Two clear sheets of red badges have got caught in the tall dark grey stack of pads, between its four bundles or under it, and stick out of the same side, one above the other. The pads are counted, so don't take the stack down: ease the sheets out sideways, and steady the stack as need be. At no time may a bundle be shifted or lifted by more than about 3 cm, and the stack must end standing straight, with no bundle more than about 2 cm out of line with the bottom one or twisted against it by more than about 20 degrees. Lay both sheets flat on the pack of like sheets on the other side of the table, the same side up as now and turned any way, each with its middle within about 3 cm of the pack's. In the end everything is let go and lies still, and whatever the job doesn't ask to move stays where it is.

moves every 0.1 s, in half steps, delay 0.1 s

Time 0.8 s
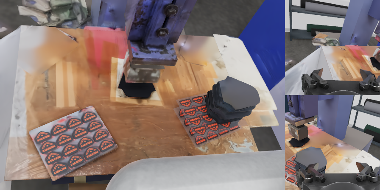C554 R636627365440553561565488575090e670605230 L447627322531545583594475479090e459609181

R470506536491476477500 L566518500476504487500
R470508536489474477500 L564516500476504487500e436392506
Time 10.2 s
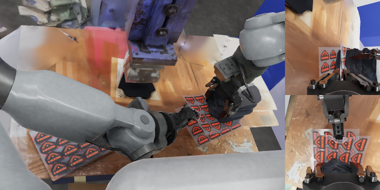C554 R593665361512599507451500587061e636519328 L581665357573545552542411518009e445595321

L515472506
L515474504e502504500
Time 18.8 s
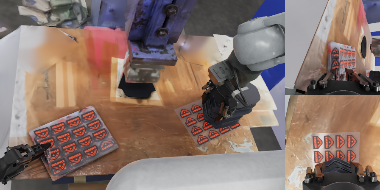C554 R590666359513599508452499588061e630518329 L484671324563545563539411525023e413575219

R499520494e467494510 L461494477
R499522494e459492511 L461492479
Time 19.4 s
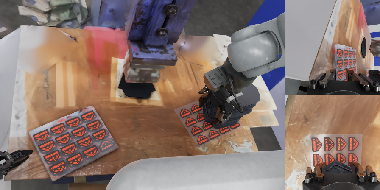C554 R590671359514599508452499587061e623517332 L475667318563546563539411525023e419573208

R504508501e464486500 L494472499
R508504503 L496478497
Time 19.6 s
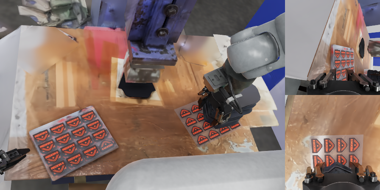C554 R590672358513599508452500588061e621517332 L474665318563546563539411525023e420573205

R506502503 L498482498
R504502501 L500484498
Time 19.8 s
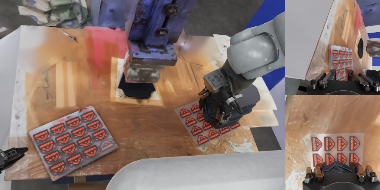C554 R591672359514599508452500587061e619516332 L473663317563546563539411525023e421572203

Re484492498 L500486500
R502502502e482492498 L498486500
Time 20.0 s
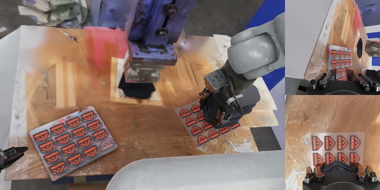C554 R591672359514599508452500588061e619516332 L473662317563546563539411525023e422572202

R504500503 L498486498
R502500504 L498488498
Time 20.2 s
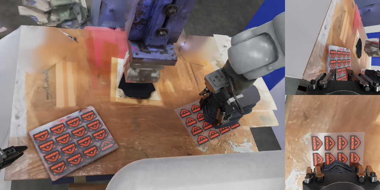C554 R592673359514599508451500587061e617516332 L473660317563546563539411525023e423572201

L500490498
L500494500
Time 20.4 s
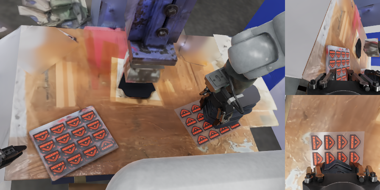C554 R592673359514599508452500587061e617515332 L473660317563546563539411525023e423572201

Le497494504
hold
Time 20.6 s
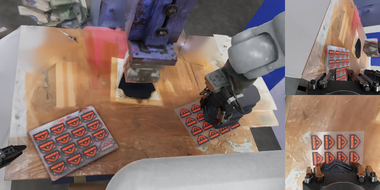C554 R592673359514599508452500587061e617515332 L473659317563546563539411525023e423571200

L502496502
L502496502
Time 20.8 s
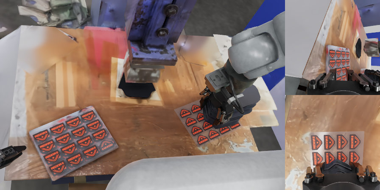C554 R592673359514599508452500587061e617515332 L473659317563546563539412525023e423571201

hold
hold
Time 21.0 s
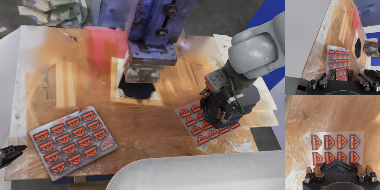C554 R592673359514599508452500588061e617515332 L473659317563545563539411525023e423571201

hold
L526496515498500502500
L552494528499500504500
L566488532499502504500
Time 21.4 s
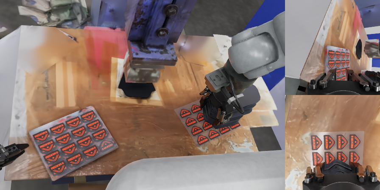C554 R592673359514599508452500588061e617515332 L476659319562547563540412526023e422571202

L566490530499502506500
L568490532499502506500
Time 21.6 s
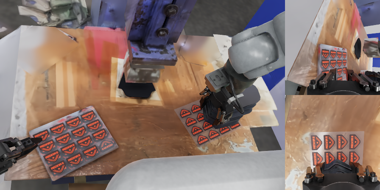C554 R592673359513599508452500588061e617515332 L482658323561549563542413527023e420572205

L568490530499502504500
L568492528499502504505e474518550
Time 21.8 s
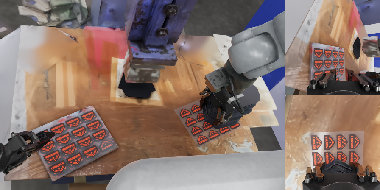C554 R592673359513599508452500588061e617515332 L488658326559551563544415527023e418573209

L570494528499502504505e471516562
L568492528499502504500
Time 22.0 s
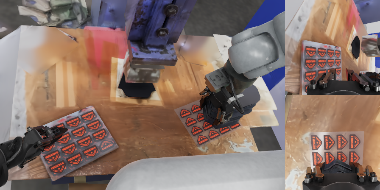C554 R592673359513599508452500588061e617515332 L494657329558552562546416528026e415574215

L567496522497502508500
L571500519497500510500
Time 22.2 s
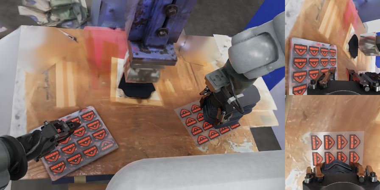C554 R592673359513599508452500588061e617515332 L500657333557554562548417529028e411575224

L570498515497502508500
L572504511495502511500
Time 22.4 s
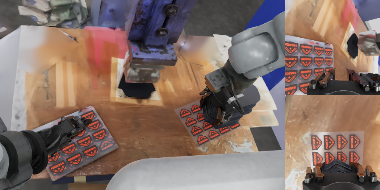C554 R592673359513599508452500588061e617515332 L507657335554557562551419530028e408575236

L572508513494500515500
L573508505494504513500
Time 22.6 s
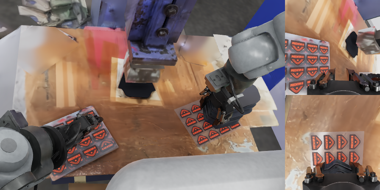C554 R592673359513599508452500588061e617515332 L513657338550561562554422532028e407574250

L571506507496504513500
L572510509494500517500
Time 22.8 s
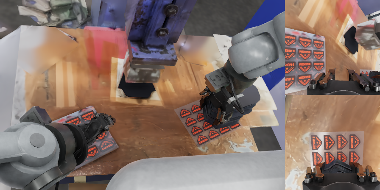C554 R592673359513599508452500588061e617515332 L520658339547564560558426534028e408573268

L573508507496502515500
L576506509496502513500
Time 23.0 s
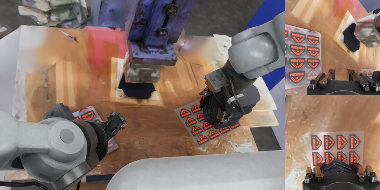C554 R592673359513599508452500588061e617515332 L527659340543568559562430535028e413574285

L570510511494500515500
L570506513498502514500e580540607
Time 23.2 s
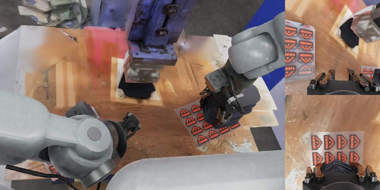C554 R592673359513599508452500588061e617515332 L534660340539572557566435537028e420576299

L568508516498500514500e572584574
L572510515496498513500
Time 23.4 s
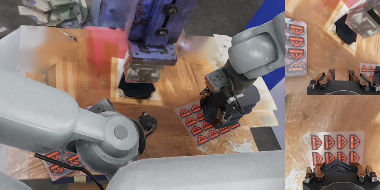C554 R592673359513599508452500588061e617515332 L541661342534575556570440537028e428581310

L573508517495498511500
L571510517494498513500
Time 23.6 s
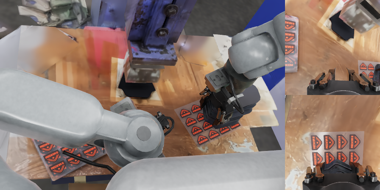C554 R592673359513599508452500588061e617515332 L548662343530578555573444539028e436591316

L571510519496498515500
L567508518496498513500
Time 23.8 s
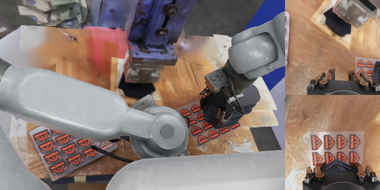C554 R592673359513599508452500588061e617515332 L555663344526581553576449540028e446597322

L561514519496498513500
L555514521498498512500
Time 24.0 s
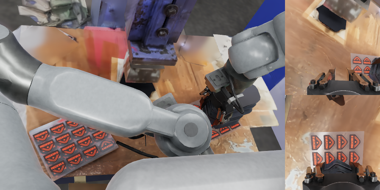C554 R592673359513599508452500588061e617515332 L562665345522583552578454542028e456599327

L547512518497496510500
L532508516499498506500
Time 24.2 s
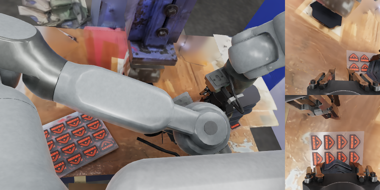C554 R592673359513599508452500588061e617515332 L567666347518584551580458543028e465600330

L524510513
L519514510
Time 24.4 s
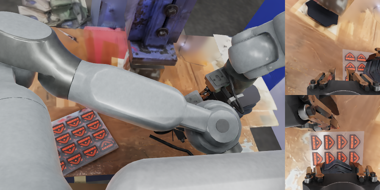C554 R592673359513599508452500588061e617515332 L570667348516585551580459543028e469600332

L519514508
L513512506e519496508
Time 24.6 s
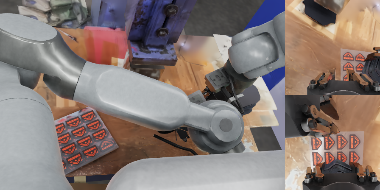C554 R592673359513599508452500588061e617515332 L572668349516585551580459543028e471601332

L511510505e515492506
L509508507
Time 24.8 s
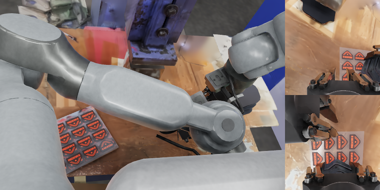C554 R592673359513599508452500588061e617515332 L573669350516585550580459543028e472601332

L509508505
L508508503
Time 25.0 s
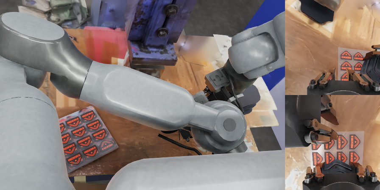C554 R592673359513599508452500588061e617515332 L574669350516585551580459543028e473600333

L508508501
L506508501
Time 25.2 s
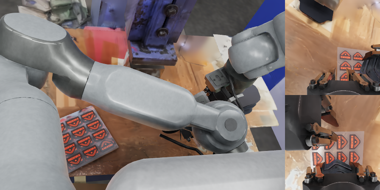C554 R592673359513599508452500588061e617515332 L575670351516585551580459543028e474601333

L504506501
L502504500
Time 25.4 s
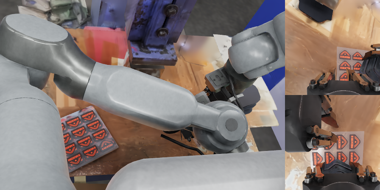C554 R592673359513599508452500588061e617515332 L575670351516585551580459543028e474601333

hold
hold
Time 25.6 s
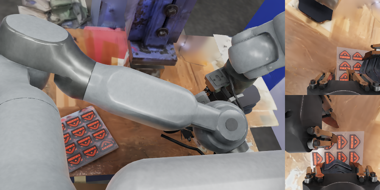C554 R592673359513599508452500588061e617515332 L575670351516585551580459543028e475601333

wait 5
L502504500
L502508500
L500510500e507492505
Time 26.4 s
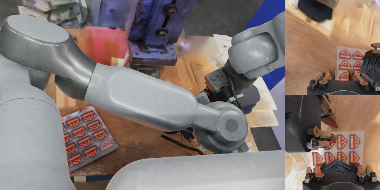C554 R592673359513599508452500588061e617515332 L576671351516585551581459543028e475601333

L500508502500500502500e507488505
L500506504
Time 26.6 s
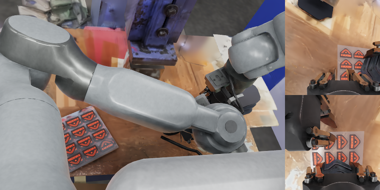C554 R592673359513599508452500588061e617515332 L576672351516585550581460543028e475601333

L500508504
L498508502
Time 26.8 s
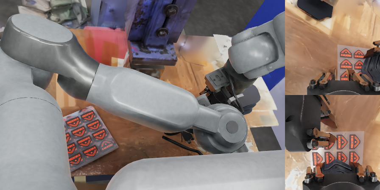C554 R592673359513599508452500588061e617515332 L576673351515585550581460543028e476601333

L498508500
L498508502
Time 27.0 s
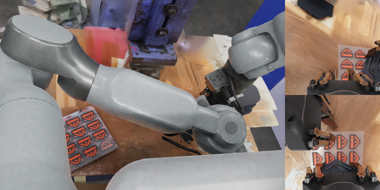C554 R592673359513599508452500588061e617515332 L576674351515585550581460543028e476602333

L498508502
L499508504
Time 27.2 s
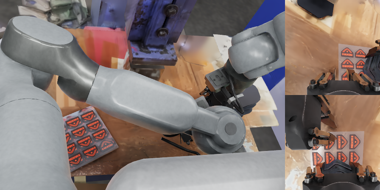C554 R592673359513599508452500588061e617515332 L576675351515585550581460543028e476602333

L499510504
L498512502
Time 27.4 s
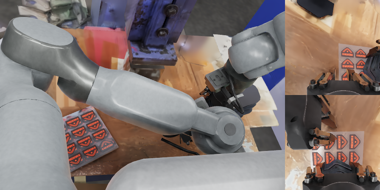C554 R592673359513599508452500588061e617515332 L577675351516585551581460543028e476602333

L500500500
L500500500500500500500
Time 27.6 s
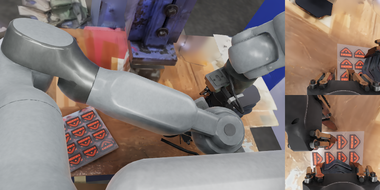C554 R592673359513599508452500588061e617515332 L577675351516584551581459542028e476603333

L498500500
hold
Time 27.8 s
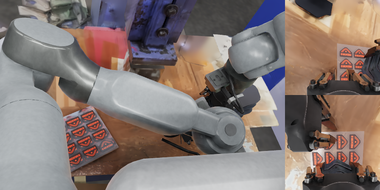C554 R592673359513599508452500588061e617515332 L577675351516584551581459542028e476603333

hold
L492502499500500500487
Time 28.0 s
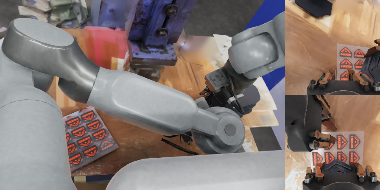C554 R592673359513599508452500588061e617515332 L577675351516584551581459542028e476603333

L486504498498500502487
L490504499498500502476
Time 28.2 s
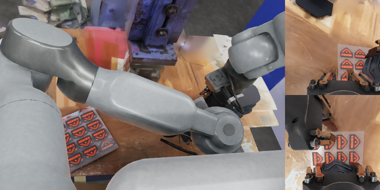C554 R592673359513599508452500588061e617515332 L576675351516585551581459542021e476603332

L496504500500500500482
L496502500500500500492
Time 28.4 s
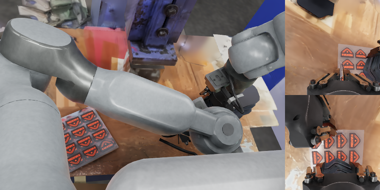C554 R592673359513599508452500588061e617515332 L576676351516585551581460542009e475603332

L496502500500498500492e500492504
L488498498500500500492e492490501
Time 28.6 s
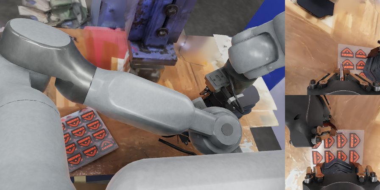C554 R592673359513599508452500588061e617515332 L576676351516585551581459542009e475603332

L479496493
L466496488
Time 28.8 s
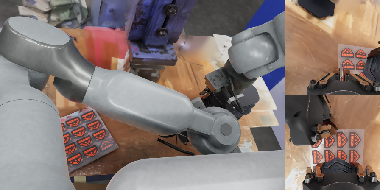C554 R592673359513599508452500588061e617515332 L575676351517585551581459542009e474602332

L458498483500502502492
L451500478
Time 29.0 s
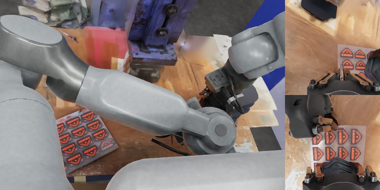C554 R591673359513599508452500588061e617515332 L572675350517584551581459541009e471601332

L449498476498502500492
L447498476498504500492
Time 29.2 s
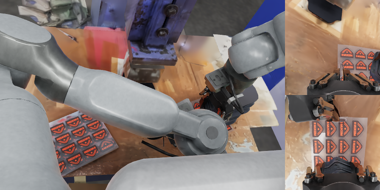C554 R591673359513599508452500588061e617515332 L567675348517584551582459540009e466601330

L447498476e453468492
L451494478e457460495
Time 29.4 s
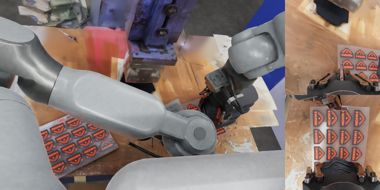C554 R591673359513599508452500588061e617515332 L562675346518585550582459540009e460599329

L453490482500504500492
L458484483
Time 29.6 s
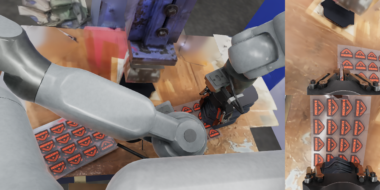C554 R592673359513599508452500588061e617515332 L557674344518585550583459539009e456596327

L464482484e469456496
L472482489500502500492e480454500
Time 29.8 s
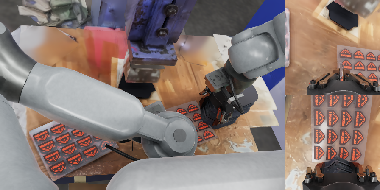C554 R592673359513599508452500588061e617515332 L553673342519585549583460539009e451594326

L467474492
L460466489502502500492
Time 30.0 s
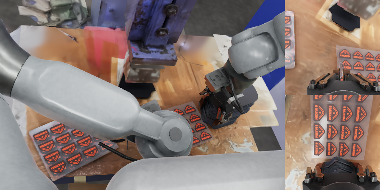C554 R592673359513599508452500588061e617515332 L550671341519585549583460538009e449590325

L475476491
L494490497
